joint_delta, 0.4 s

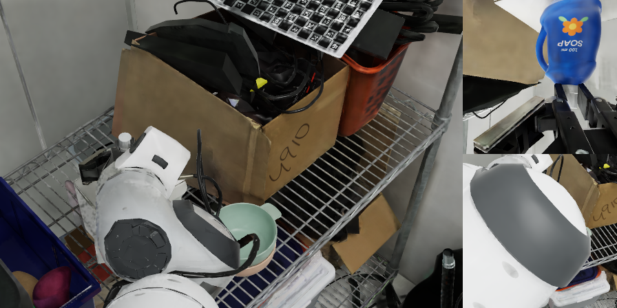R joints 45 57 -54 -112 11 198 42, 787 -89 259, 76 -42 -49, 48 88 -1, 20. Camera 169 237 1030, 49 -43 -76, -66 -76 0

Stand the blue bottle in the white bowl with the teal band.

R507491503484509501488480
